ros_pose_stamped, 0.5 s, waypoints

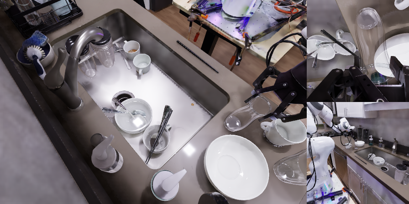R 579 384 137, 44 -19 -87, 32 95 -5, 53. Camera 903 339 536, -31 -34 -89, -74 67 0
pose: {position: {x: 0.5788, y: 0.3845, z: 0.1370}, orientation: {x: 0.152, y: 0.956, z: -0.062, w: 0.243}}
gripper: {position: 0.0532}

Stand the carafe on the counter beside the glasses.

pose: {position: {x: 0.5765, y: 0.3957, z: 0.1396}, orientation: {x: 0.160, y: 0.957, z: -0.039, w: 0.238}}
gripper: {position: 0.0131}
